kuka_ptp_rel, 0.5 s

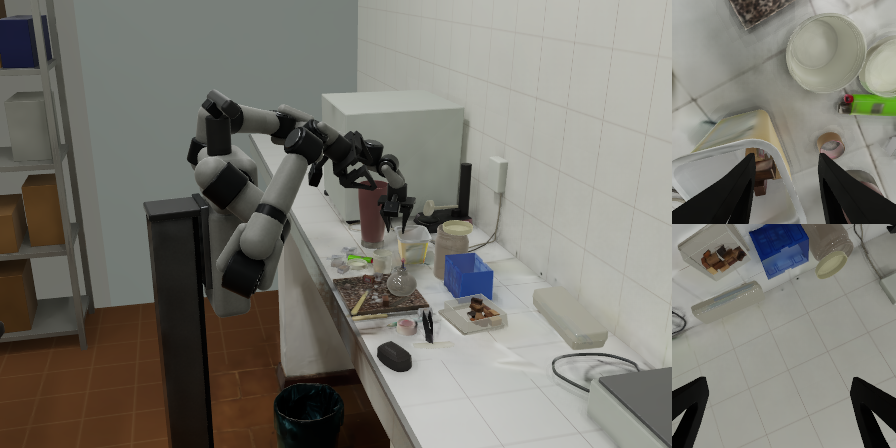R joints 43 74 126 -137 31 -39 -90, 277 -251 383, 78 4 -63, 29 86 41, 89. L joints -74 27 -70 -85 -10 12 -79, 498 35 117, 0 0 -100, -81 59 0, 39. Camera -368 -1632 814, 35 87 -34, 93 -38 0

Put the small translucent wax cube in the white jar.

L: PTP_REL {A1 -4.41, A2 0.91, A3 -9.36, A4 -23.28, A5 0.92, A6 9.30, A7 4.14}
L: GRIP(27.3)
